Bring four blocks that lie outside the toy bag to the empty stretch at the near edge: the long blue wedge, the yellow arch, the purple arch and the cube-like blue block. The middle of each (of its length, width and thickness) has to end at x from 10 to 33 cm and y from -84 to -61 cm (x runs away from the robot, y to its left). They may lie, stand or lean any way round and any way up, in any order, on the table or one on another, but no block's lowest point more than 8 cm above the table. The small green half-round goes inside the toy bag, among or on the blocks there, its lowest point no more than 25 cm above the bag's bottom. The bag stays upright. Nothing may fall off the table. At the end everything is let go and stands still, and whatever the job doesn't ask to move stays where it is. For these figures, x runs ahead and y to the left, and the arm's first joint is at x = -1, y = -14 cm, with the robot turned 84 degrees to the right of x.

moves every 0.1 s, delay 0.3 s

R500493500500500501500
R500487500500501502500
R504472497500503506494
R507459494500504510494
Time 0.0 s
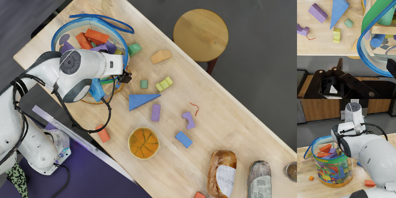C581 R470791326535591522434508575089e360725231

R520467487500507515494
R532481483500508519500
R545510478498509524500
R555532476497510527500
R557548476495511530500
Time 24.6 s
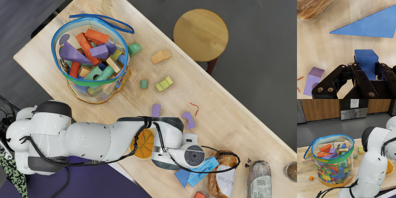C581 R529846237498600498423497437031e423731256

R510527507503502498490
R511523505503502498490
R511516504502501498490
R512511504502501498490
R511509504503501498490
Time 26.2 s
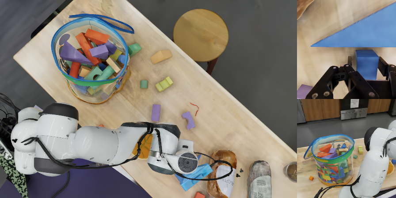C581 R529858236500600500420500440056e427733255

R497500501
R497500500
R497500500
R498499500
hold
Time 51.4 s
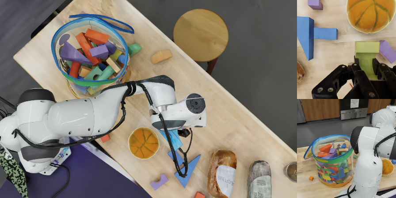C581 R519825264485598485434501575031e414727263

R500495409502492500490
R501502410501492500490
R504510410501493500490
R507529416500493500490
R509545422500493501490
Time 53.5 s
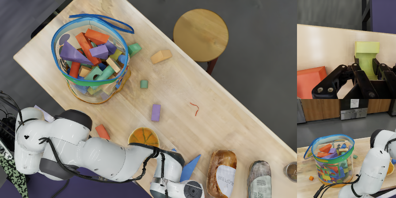C581 R521858196487597481421501561031e433738251

R501500501501500500525
R501499501500500500517
R501499501500500500505
hold
hold
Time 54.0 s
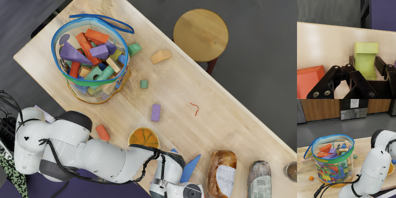C581 R521859197487598484421500561055e433739250

hold
R501491500
R500484500
R499462501500501501500
R496442503500503502500
R492429522500507503515
R488424539499511504515
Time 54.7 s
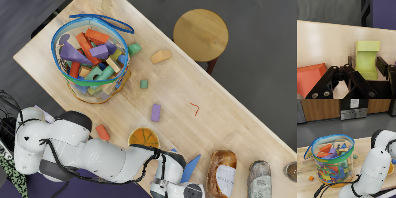C581 R523857197488598484421500561055e432737250

R483438564498515506514
R481453580497517507500
R480472588495519508500
R481484589494519509500
R481491588493520510500
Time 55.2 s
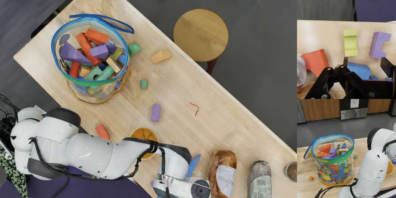C581 R521834214482598490429494570070e425732253

R482494586493521510500
R483496586493522509500
R486498587494523509500
R487501587493522510500
R489504586492522510500
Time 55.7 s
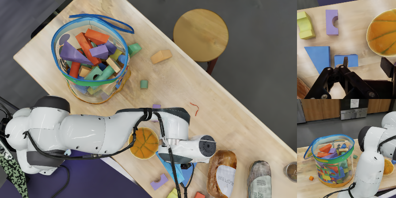C581 R515830250469595492447490584070e422731261

R491508586491521511500
R492510587491521511500
R491512588490520511500
R490513588490520510500
R488516583490518510500
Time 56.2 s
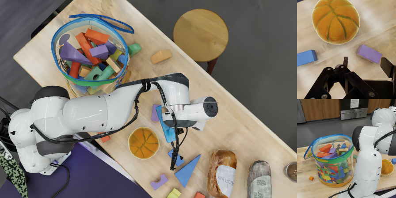C581 R508830290455589498473489596070e426735271

R486518579490517509500
R484522560490514508500
R483524543491512506500
R486522522492509504500
R489518508494507503500
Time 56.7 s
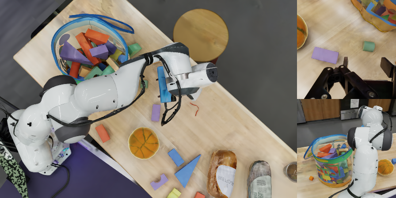C581 R501836321445584501492494599070e431742280

R495511500495506501500
R497507498496505500500
R498505498496505500500
R498505498496504500500
R498505497496504500500
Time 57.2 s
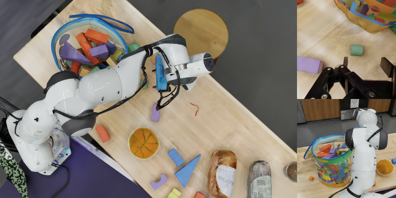C581 R498840326443582500495497600070e433745283

R498505497496504500500
R499504497497503500500
R499503498498502499500
R500502498
hold
hold
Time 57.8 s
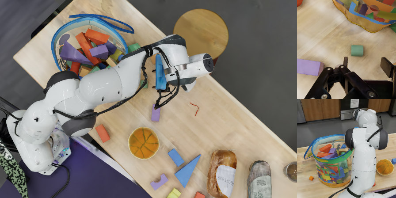C581 R497841326442582500499499600070e433745283

R499498499
R499498500
R499498500
R499498499
R499498499
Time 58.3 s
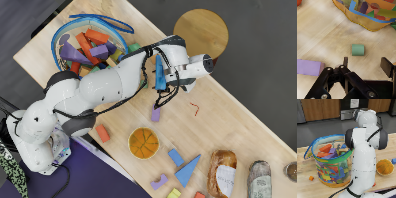C581 R498842325443582500499500600070e433745283

R500498498
R499498498
R499499499
hold
hold
hold
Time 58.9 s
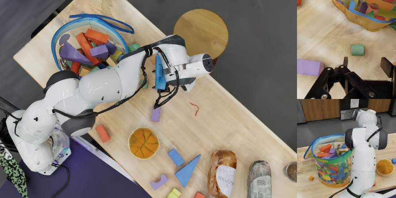C581 R498841325443582500499499600070e432745283

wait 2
R497505499
R493510499
R484523498
R475534498500498501500
R472536498
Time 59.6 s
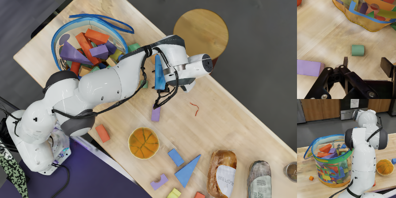C581 R497842325443582500500500600070e432744284

R472534498
R477526499
R482519499
R488511499
R492506500
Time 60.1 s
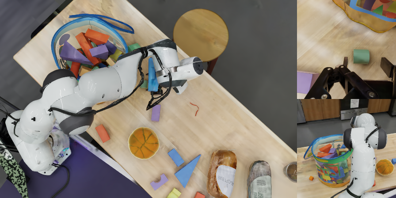C581 R488856325443582498499502600070e430743284

R496501500
R498499501
R499498502
R500498502
R500498502
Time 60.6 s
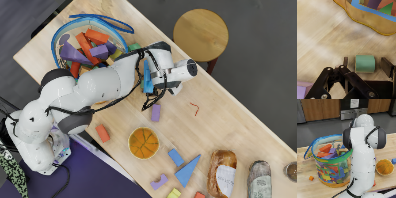C581 R485859324443582498499502600070e429742285

hold
R500500501501500500460
R500500501501501500460
R500501501500501500460
R500500501500501500460
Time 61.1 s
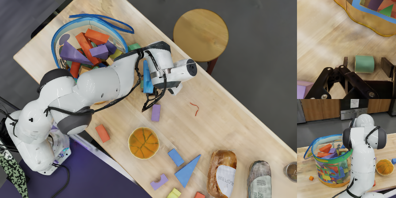C581 R485858324443582498497500600069e429742284

R500500501500501500462
R500500501500501500470
R500496501500501500470
R500492501500501500470
R500480501
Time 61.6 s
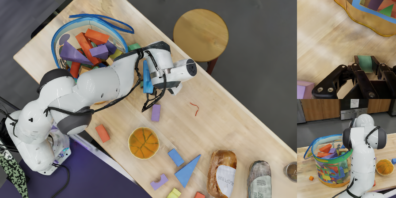C581 R485859324443582498497500600031e429742284

R499470501
R498459500
R498452499
R499458499
R501467498
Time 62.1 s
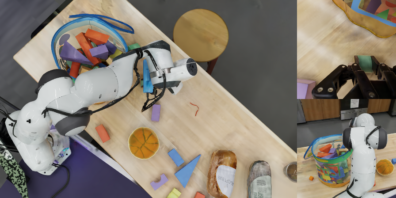C581 R485851325444583500497498600031e426739282

R502481498497501501490
R502492498496501502490
R503498498496501502490
R503499498496501502490
R504500498496501501490
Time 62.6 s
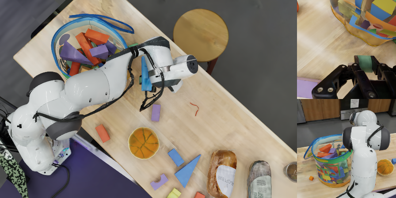C581 R485841325444583501497496600031e423736280

R504500498496501501490
R504500499496500501490
R505501499497500501490
R505503498
R504504498
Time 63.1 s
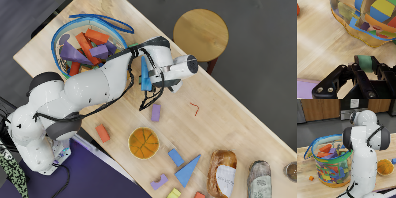C581 R484840325443582501499498600031e423736280

R503504498
R501502498
hold
R499498499
R499498500
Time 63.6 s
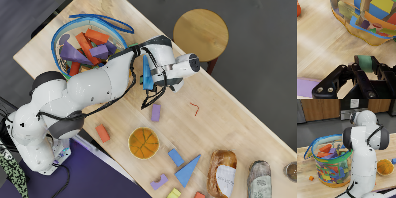C581 R485842325442582499499500600031e425737281

R499498500
R498498500
R498498500
R498498500
R498498500
R498499500
R498499500
R498499500
R498499500
R499499499
hold
hold
hold
R498500499
R498500500
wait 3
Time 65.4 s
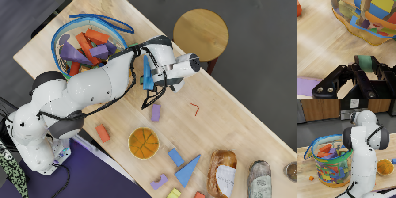C581 R485841325442582499499500600031e425737281

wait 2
R502494499
R502486499
R505465497
R507445495
R512423494
R515409493
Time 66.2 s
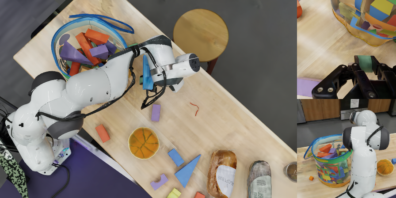C581 R485838324442582499498500600031e423736280

R514403493498501498490
R513402494497501497490
R503406498496501496490
R494409503495501496490
R472424511494501496490
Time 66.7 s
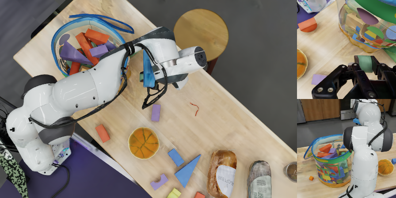C581 R487806321443582499497499600031e419732276

R454438519494501495490
R434462526493500495490
R419481530493500495490
R409500529493500495490
R407514528494501494490
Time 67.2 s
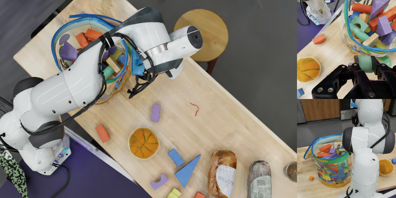C581 R473775326448585494498505600031e408726271

R407524527495502493490
R409529525495502493490
R410533525496502494490
R412534526496502494490
R426540523498503495490
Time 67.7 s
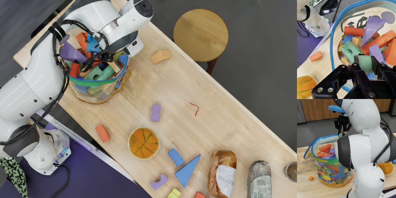C581 R438778337453587487497513599031e390720263

R438545521499503497490
R462547515501504499490
R480547510502504501490
R493539508502505502490
R497530508503505502490
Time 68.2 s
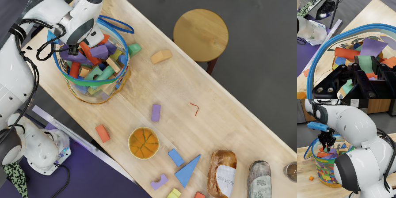C581 R414794343461590481496519598031e379719256

R497519509503504502490
R497511511503503502490
R497503511503502502490
R498499512503502502490
R498497512503502502490
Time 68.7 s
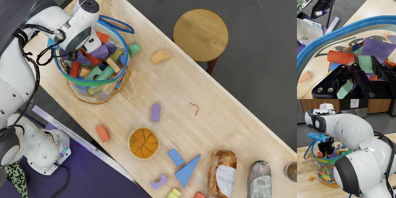C581 R413805342460590481498520598031e378719255

R498497513504502502490
R498497513504502502490
R498497512503502503490
R498498510502502502519
R500498507501501502519
R501499505501501501519
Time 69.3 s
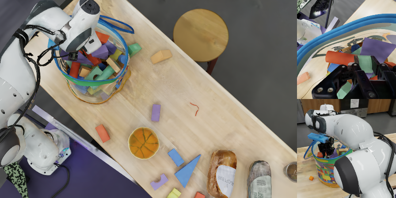C581 R413805343459590483499518598031e378719255

R502499504500500501512
R502500503
R502500502
hold
hold
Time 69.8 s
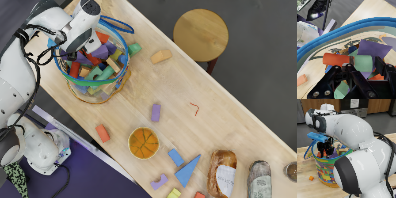C581 R412805344458590485500517599049e378719256

hold
hold
hold
R499499498
R499498498
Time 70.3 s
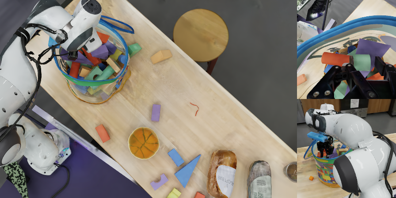C581 R413805345458589484500517599049e379719257

R499499498
hold
hold
hold
R500493499
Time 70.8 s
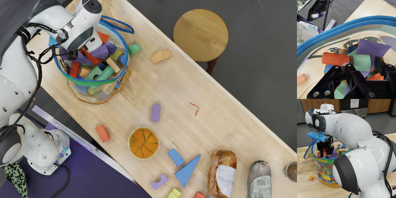C581 R413805345458589484499518598049e379719257

R500486499
R500465499
R500448499
R501433499
R501424499501502498500
R501431499501503498500
R500441499500504498500
R500462500500504498500
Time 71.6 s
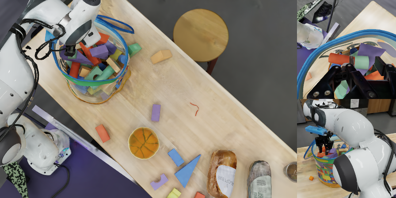C581 R413785345457589483496517598049e379719257

R500479500499504499500
R500492500499504499500
R500498500499504500500
R500500500499504500500
R500500500499504500500
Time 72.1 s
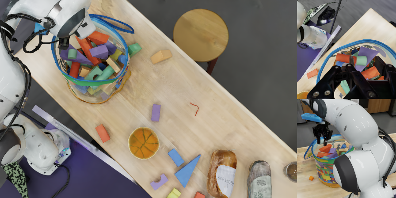C581 R413772345458589484496516599049e379719256

R500500500499504500500
R500500501499504500500
R500500501499503500500
hold
hold
R498500501
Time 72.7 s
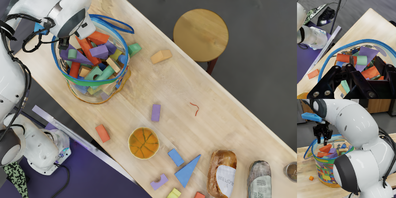C581 R413772344458589484499517599049e379719256

hold
hold
hold
hold
hold
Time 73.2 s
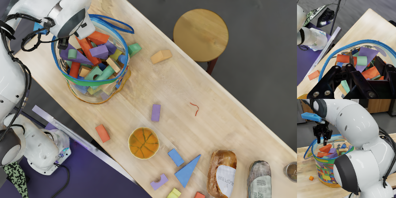C581 R413772345458589484500517599049e379719256

done
